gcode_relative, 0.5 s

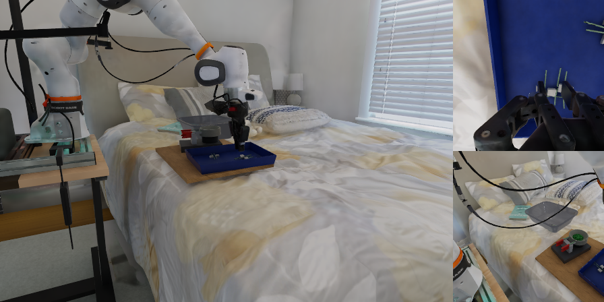R 585 -355 85, 8 3 -100, 1 100 3, 29. Camera 164 -1309 344, 35 90 -25, 93 -36 0

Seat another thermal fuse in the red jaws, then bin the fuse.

G91 G1 X3.7 Y-1.1 Z-5.1 A0.3 B0.1 C0.2 S28.2
